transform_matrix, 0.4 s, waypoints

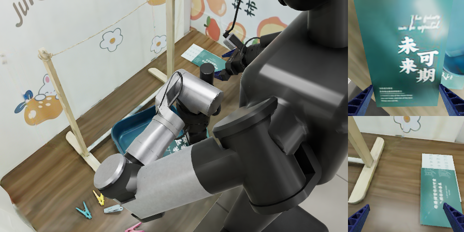R 338 -223 106, 79 11 -60, 15 -99 2, 103. L 196 94 104, 0 -2 -100, 85 -53 1, 93. Camera -40 459 929, 36 -41 -84, -76 -65 0
right matrix: 0.587 0.154 0.795 0.338 0.105 -0.988 0.114 -0.223 0.803 0.016 -0.596 0.106; gripper: 0.103
left matrix: 0.535 0.845 0.002 0.196 0.845 -0.535 -0.017 0.094 -0.013 0.011 -1.000 0.104; gripper: 0.093

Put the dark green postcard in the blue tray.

left matrix: 0.344 0.939 0.002 0.343 0.939 -0.344 -0.013 0.104 -0.012 0.006 -1.000 0.098; gripper: 0.070
